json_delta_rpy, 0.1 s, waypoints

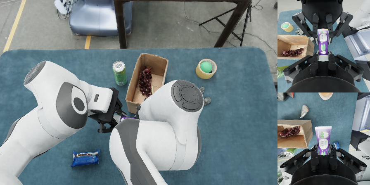R 411 6 224, 5 30 -95, -99 17 0, 38. L 420 61 219, -9 -53 -84, -99 15 0, 31. Camera 255 -7 871, 39 2 -92, 6 -100 0

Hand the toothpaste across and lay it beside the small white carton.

{"right": {"position": {"x": -0.1, "y": 0.4, "z": 0.1}, "rotation": {"roll": 0.7, "pitch": -0.4, "yaw": 0.1}, "grip": 0.00}, "left": {"position": {"x": -0.1, "y": 0.4, "z": 0.2}, "rotation": {"roll": 0.3, "pitch": -0.3, "yaw": -0.2}, "grip": 0.00}}
